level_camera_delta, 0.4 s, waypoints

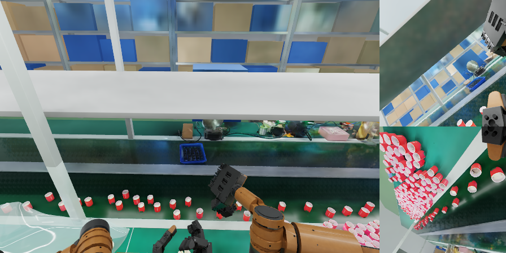R 195 638 558, 61 79 4, -9 12 -99, 47, tips -96 -74 149, -101 -121 151, -78 -140 150, -37 -90 44, -19 -109 35. L -20 620 414, -9 -8 99, 99 -6 8, 47, tips -95 75 148, -102 123 151, -77 140 150, -37 91 43, -18 109 35. Base. Camera 751, 0 45 89, 100 -1 0

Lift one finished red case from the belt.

R500500500500500500499t500500500i500500500m500500499r500500500l500500499 L500500500500500500499t500500500i500500500m500500500r499500499l500500499 B518502500
